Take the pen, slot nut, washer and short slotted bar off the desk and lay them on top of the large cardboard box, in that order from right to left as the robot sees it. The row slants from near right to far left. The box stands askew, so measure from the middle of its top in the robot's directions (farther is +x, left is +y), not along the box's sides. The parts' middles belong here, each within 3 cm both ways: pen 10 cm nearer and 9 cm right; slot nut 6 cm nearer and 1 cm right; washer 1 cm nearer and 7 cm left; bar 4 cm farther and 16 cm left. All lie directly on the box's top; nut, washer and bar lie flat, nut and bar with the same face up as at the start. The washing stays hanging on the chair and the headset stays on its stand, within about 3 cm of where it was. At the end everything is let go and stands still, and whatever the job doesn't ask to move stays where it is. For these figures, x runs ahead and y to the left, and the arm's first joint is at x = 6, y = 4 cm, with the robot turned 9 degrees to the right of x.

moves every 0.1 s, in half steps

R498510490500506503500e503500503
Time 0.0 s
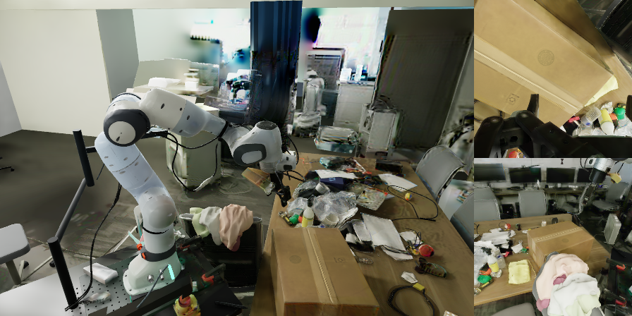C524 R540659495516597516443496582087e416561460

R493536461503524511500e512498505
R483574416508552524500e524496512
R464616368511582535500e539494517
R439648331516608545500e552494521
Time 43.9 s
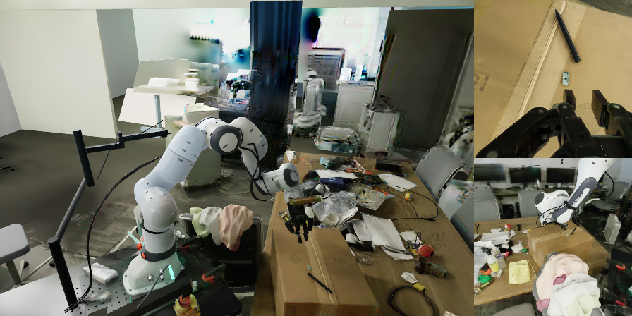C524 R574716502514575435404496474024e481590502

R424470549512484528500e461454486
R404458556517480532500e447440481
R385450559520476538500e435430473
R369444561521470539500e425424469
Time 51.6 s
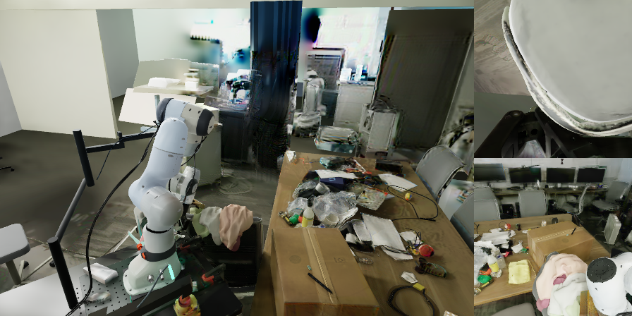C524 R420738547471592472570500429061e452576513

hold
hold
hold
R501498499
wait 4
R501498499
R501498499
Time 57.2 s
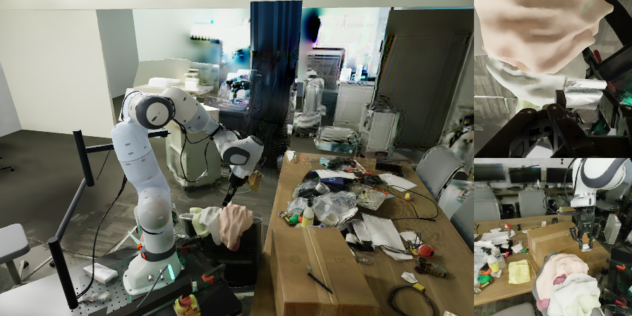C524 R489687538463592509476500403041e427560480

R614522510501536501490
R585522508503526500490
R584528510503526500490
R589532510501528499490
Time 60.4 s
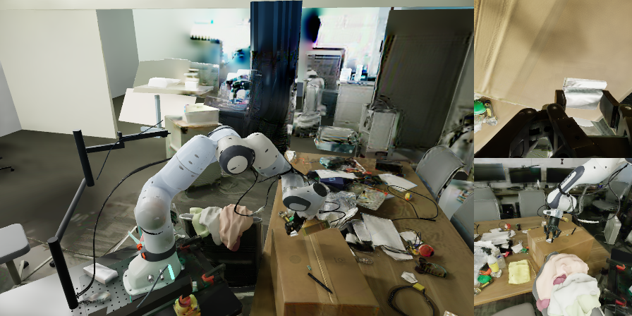C524 R569731538481592535409497458041e493597484

R522554512501504496490
R519546509503504494490
R514538508503502494490
R513530507503502494490
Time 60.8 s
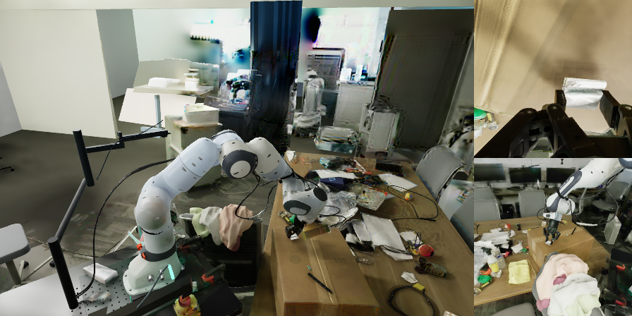C524 R570736538481592535409497458041e495601484

R513524507503502494490
R513522507503502494490
R512518505503502494490
R512516505503502494490
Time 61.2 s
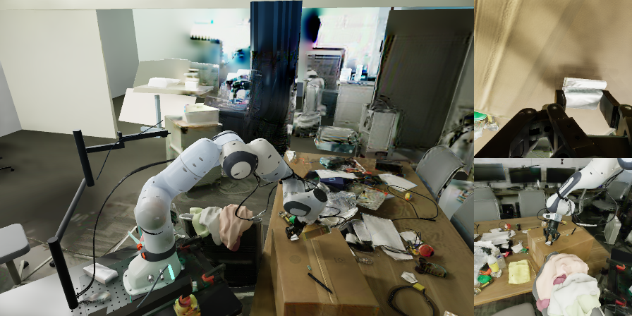C524 R570737538481592535409497459041e495602484

R512516505
R510516507
R507514507501500496515
R504510507503500497515
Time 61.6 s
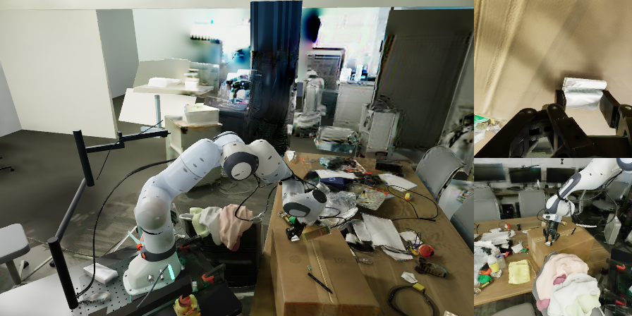C524 R571738538483592535409499459041e496602485

R503504506501500499515
R503502503501500499508
R500478500
R500456500
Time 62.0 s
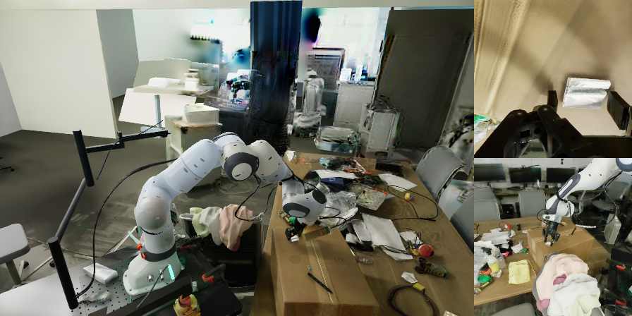C524 R572739539484592536409500459056e496603485

R499418499
R493384499
R484396496
R476422494499500507500
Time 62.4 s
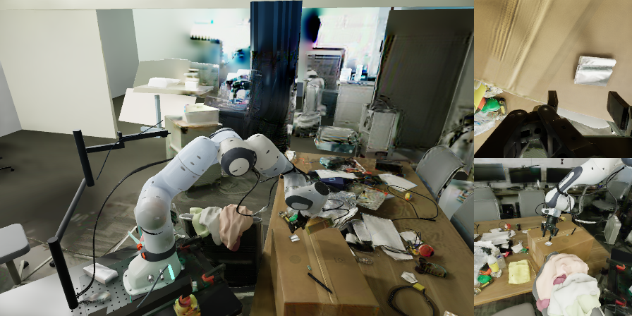C524 R576729540487592537409503459056e494599485

R467456488497502509500
R464482486497502509500
R464492486496502510500
R467490486496502507500
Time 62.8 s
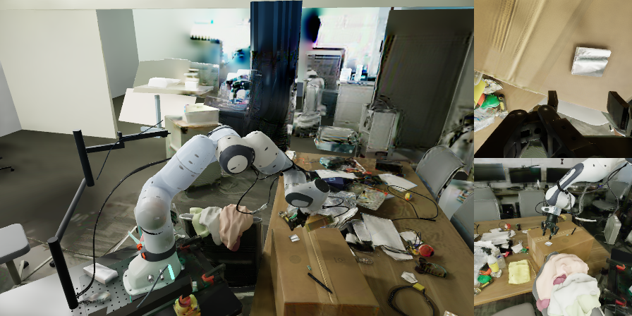C524 R574726540485592537409502458056e492596484

R474486487497502506500
R483484489
R491486492
R496492496
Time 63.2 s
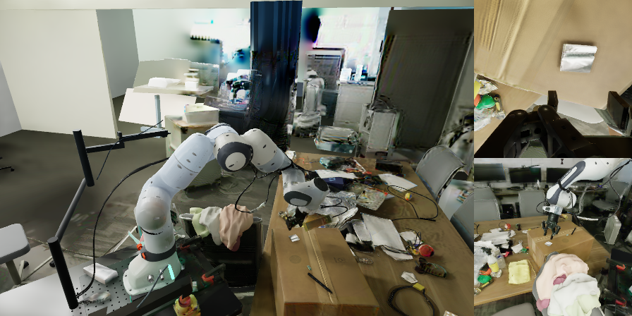C524 R571724539484592536409500459056e491594484

hold
R501504499
R503506500
R504504501
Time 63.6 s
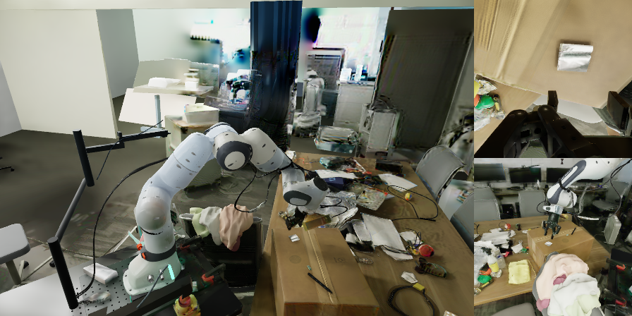C524 R571724539484592536409500459056e490593484

R506504503
R506504503
R506504503
R506504503
R506504503
R506504503
R496496510500496500500e500500503
R469476531501486499500e483482509
R427448558501470499500e460454517
R371412582503450497500e424422525
R312380593503434494500e385390530
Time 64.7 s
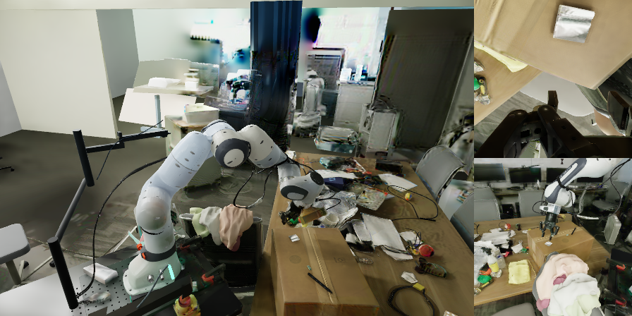C524 R565720546479591536414500450056e488591485

R258360589501422493500e344366527
R305390551498440493500e366388518
R279392523497436492500e343388504
R249400496500426492500e320392488
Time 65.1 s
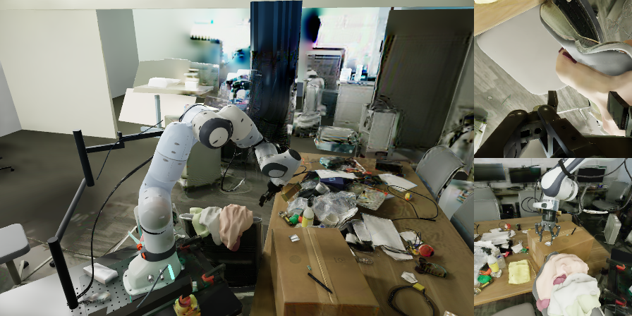C524 R536703562469591529436503423056e472577490

R304430482498442493500e356418484
R279430467500436492500e329422472
R259436445500428492500e312430456
R237442419498420493500e290438438
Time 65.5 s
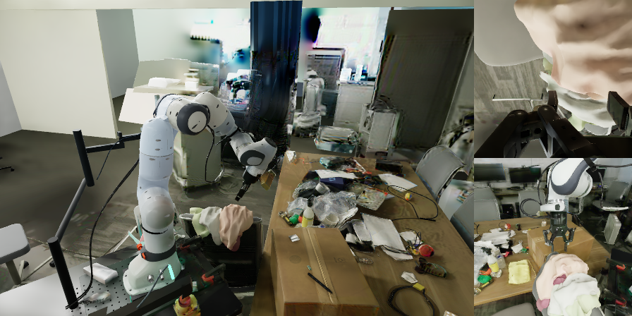C524 R498693561461591513472502404056e449565488

R305454431500442492500e331456441
R324464413500446492500e328470430
R344478398500448492500e336484424
R350488391500448494500e346494419
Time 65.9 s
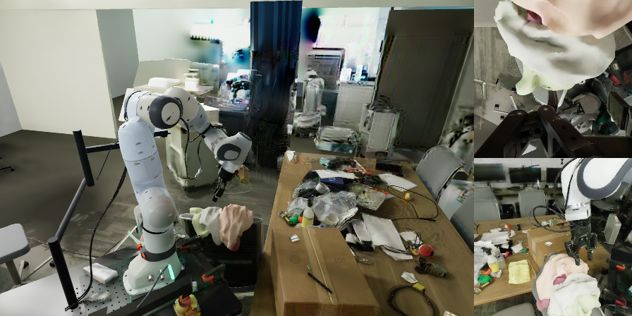C524 R470689551460592499502500400056e428560481

R373494401501456493500e363502421
R411494425503468494500e392506435
R450492454505482494500e425506452
R475492477506490497500
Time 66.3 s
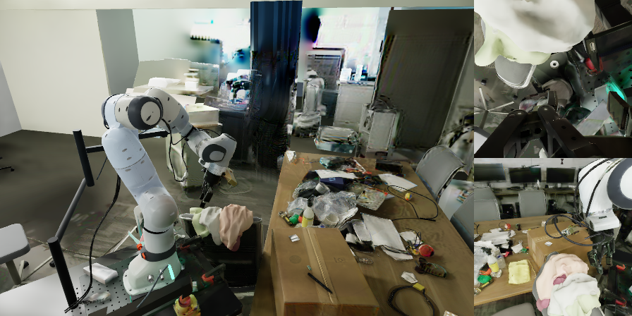C524 R458689540463592491518498402056e415560474

R487492491507496498500
R490492499506498500500
R490494502
R490494502
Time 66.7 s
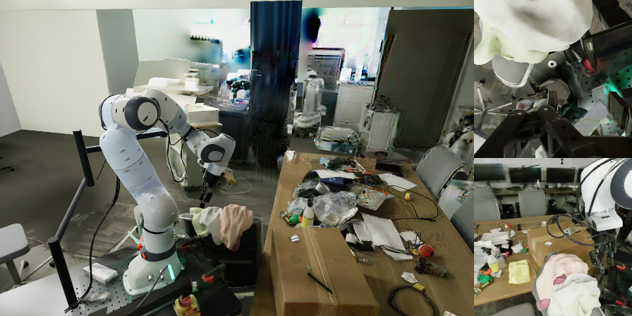C524 R457689540464593491519498402056e413561473

R490494502
R492494500
R494494500
R497496500
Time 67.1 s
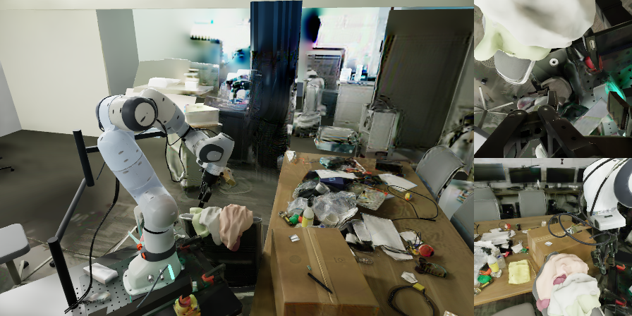C524 R456688540464593493519500402056e412561472

hold
hold
hold
hold
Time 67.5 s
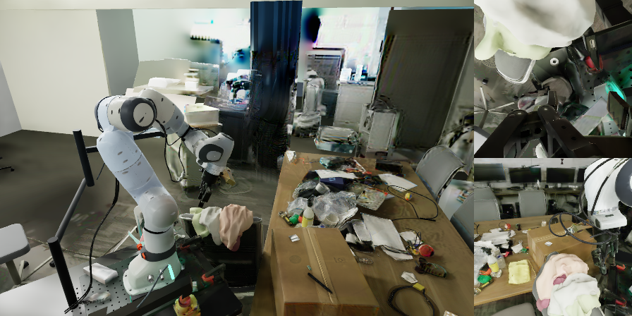C524 R456688540464593493519500402056e411561471

R486526512499492501476
R471550522499486504476
R460570531497480506480
R456588538497478506489
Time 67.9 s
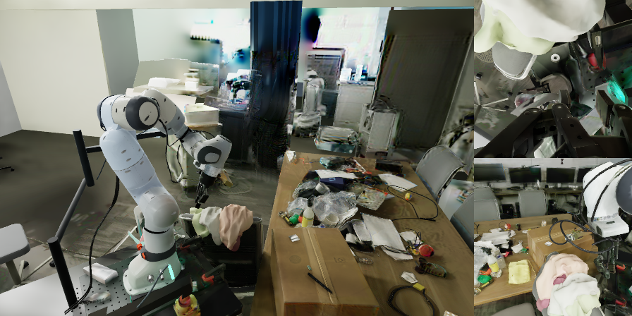C524 R453691540463592491524500403033e413561473

R456596544497476506500
R458596545499478507500
R456596541500470506500
R456596538500460506500
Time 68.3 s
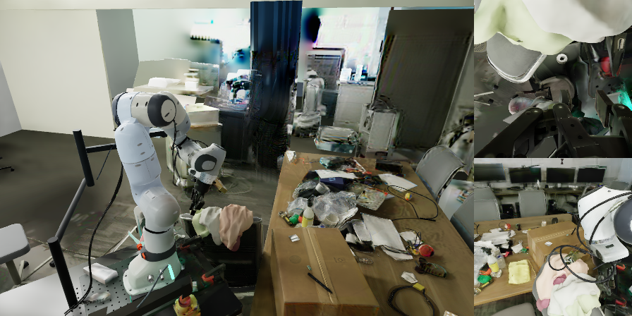C524 R444705544462591484538499407032e424560482

R471572534500468503500
R474566528500464503500
R480562522501458501500
R478564518503452500500
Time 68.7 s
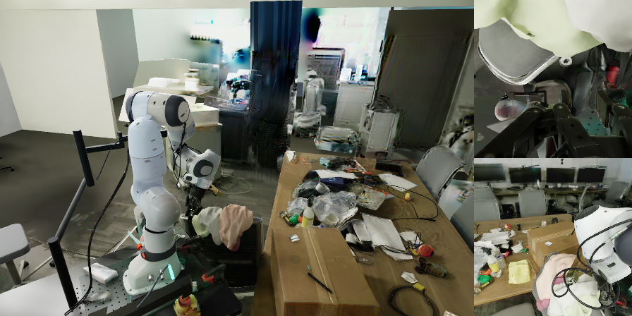C524 R439713544465590476555499416032e433562490

R475566515503450500500
R472564515503448500500
R472564515504448501500
R472562515503446503500
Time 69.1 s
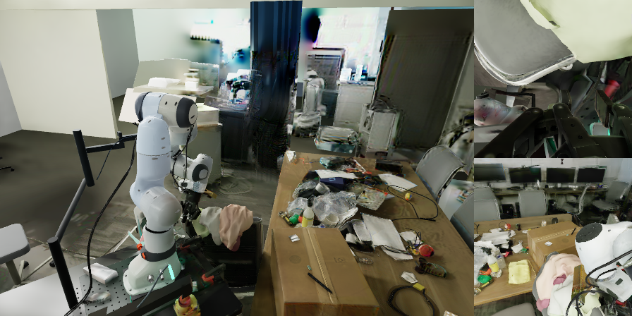C524 R436720542472590468572498430032e438565496

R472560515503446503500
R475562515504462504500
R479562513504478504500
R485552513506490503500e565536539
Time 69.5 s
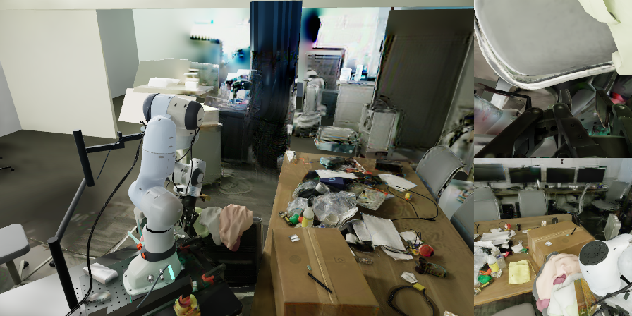C524 R433727541478590462585498447032e443568503

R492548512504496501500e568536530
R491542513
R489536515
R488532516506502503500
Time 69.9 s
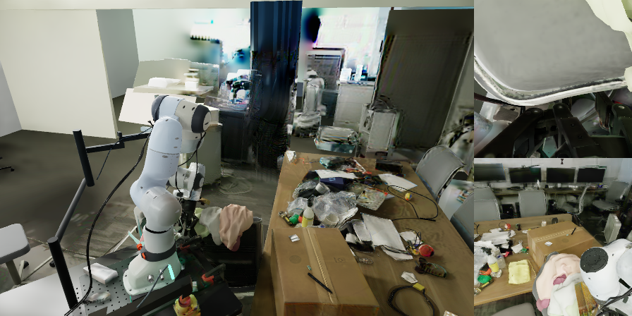C524 R432732539479590461586498450032e450571506

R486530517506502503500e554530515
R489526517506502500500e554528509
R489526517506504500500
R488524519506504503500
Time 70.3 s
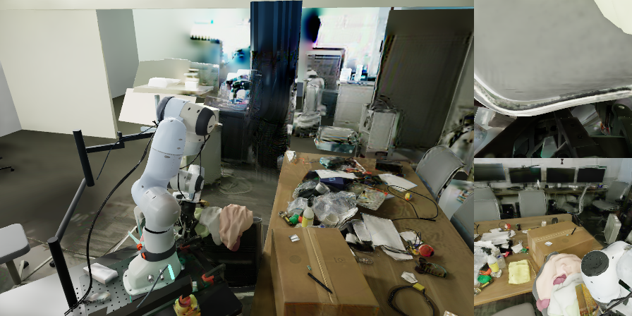C524 R432735538480590461587498450032e453573507

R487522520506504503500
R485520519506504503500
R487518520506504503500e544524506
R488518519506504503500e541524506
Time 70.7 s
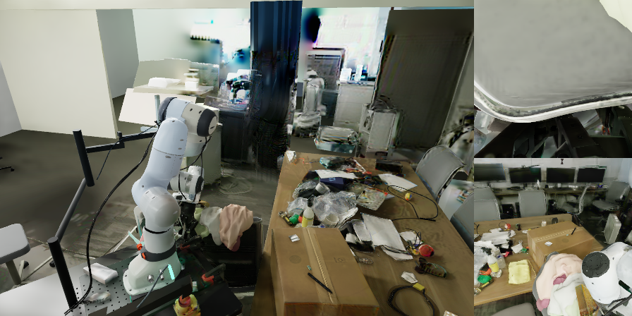C524 R432736538481590461587497450032e455574508

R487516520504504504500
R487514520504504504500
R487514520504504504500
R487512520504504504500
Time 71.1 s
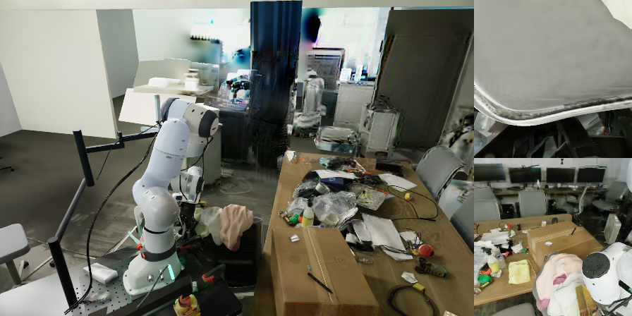C524 R432736538481590462587497450032e456575507

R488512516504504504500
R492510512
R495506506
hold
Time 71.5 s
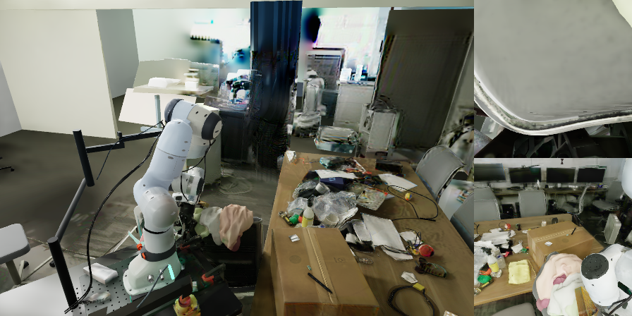C524 R430737540479591464586500449032e459576508

hold
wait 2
R504486507
R508470512
R492466520501516499500
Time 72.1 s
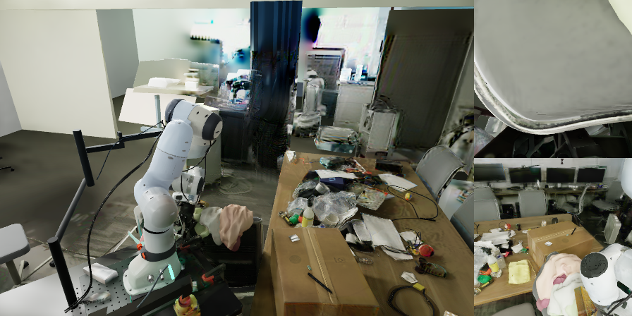C524 R430737542477591465585501447032e460576507

R477466525500530497500
R467472524500538494500e480480481
R465478522501538493500e477480487
R471484517503534491500
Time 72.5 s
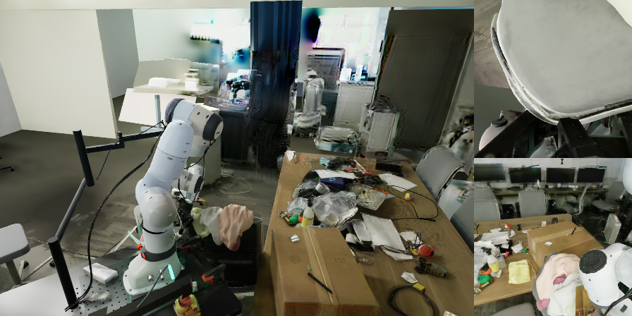C524 R425734547471591470574501432032e460576506

R479496502503522494500
R487504491503512494500
R491510486501506496500
R494514486
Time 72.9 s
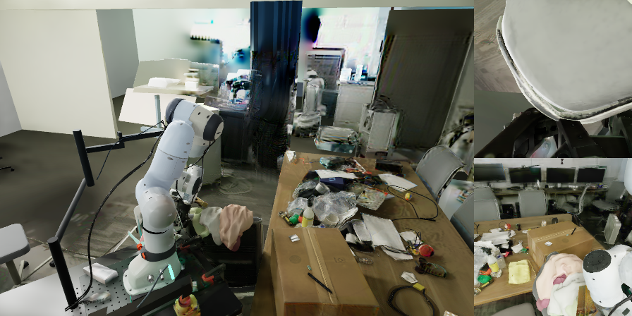C524 R423735547469591473568502427032e461576506

R498512487
R498512490
R498512490500496494500
R498510490501496493500
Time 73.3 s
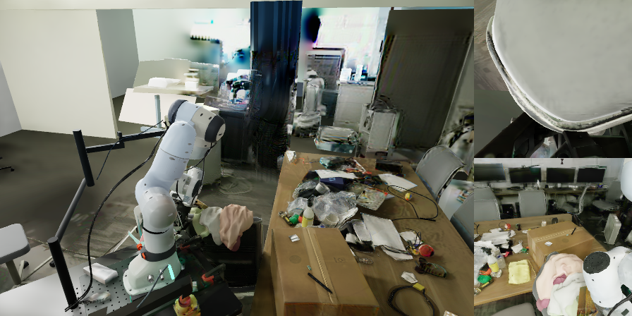C524 R422737546467591473567502426032e462578507

R500508492500496492500
R503504491500496492500
R503504491500496494500
R503504491500494494500
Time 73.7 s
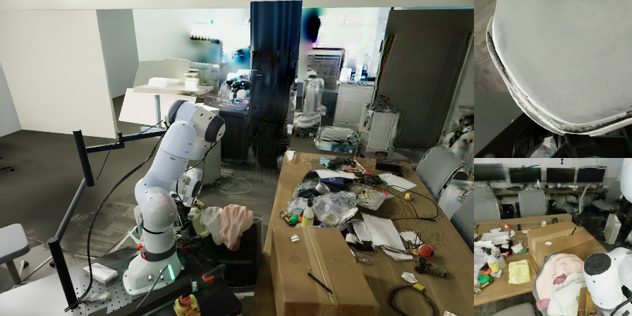C524 R421737546468591473567502425032e462578508

R503504491500494494500
R503504491500494494500
R503504491500494494500
R503504491500494494500
R503504491500494494500
R503504491500494494500
R503504491500494494500
R503504491500494494500
R503504491500494494500
R503504491500494494500
R505500488500494494500
R508496488500494494500
R507498487500494494500
R507500487500494494500
R507502487500494494500
R507504487500494494500
R507504487500494494500
R507504487500494494500
R507504487500494494500
R507504487500494494500
R507504487500494494500
R507504487500494494500
R507504487500494494500
R507504487500494494500
R507504487500494494500
R507504487500494494500
R507504487500494494500
R507504487500494494500
R507504487500494494500
R510496490500494494500
R511486491500494494500
R512482492500494494500
R514478494500494494500
R514478494500494494500
R515480492500494494500
R515480490498494493500
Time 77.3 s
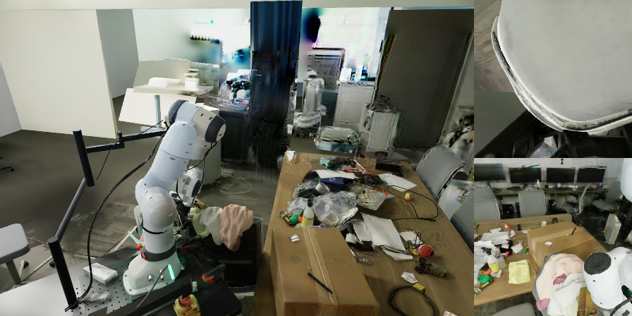C524 R421737547468591474566502425032e463578507

R515482490498494493500
R514482488498494493500
R514482488498494493500
R515482490498494493500
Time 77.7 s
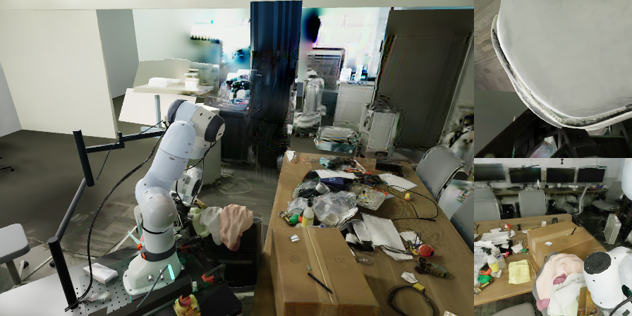C524 R421736547468591473567502426032e461577507

R514486491501494493500
R513490495501496493500
R508496497
hold
